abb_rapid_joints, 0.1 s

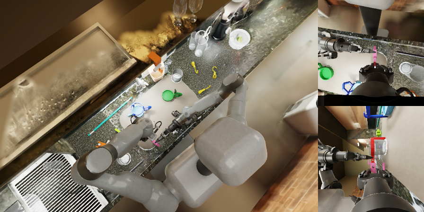R joints -5 36 -86 104 126 -15 -43, 233 78 70, -7 100 1, -2 1 -100, 26. L joints -68 -70 114 -124 -20 -1 42, 289 97 79, -9 -2 -100, -25 97 0, 8. Camera 132 133 1272, 23 -18 -96, -62 -79 0
T_ROB_R: MoveAbsJ [-5.1,36.1,-85.9,104.4,125.7,-15.5,-43.1], vmax, fine, tool0;
T_ROB_R: g_MoveTo 25.8;
T_ROB_L: MoveAbsJ [-68.0,-69.8,114.1,-124.2,-20.1,-1.3,42.2], vmax, fine, tool0;
T_ROB_L: g_MoveTo 8.3;

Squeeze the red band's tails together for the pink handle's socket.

T_ROB_R: MoveAbsJ [-4.9,36.4,-85.7,103.9,125.8,-15.7,-43.3], vmax, fine, tool0;
T_ROB_R: g_MoveTo 0.0;
T_ROB_L: MoveAbsJ [-67.9,-69.7,114.1,-124.2,-20.1,-1.3,42.2], vmax, fine, tool0;
T_ROB_L: g_MoveTo 0.0;
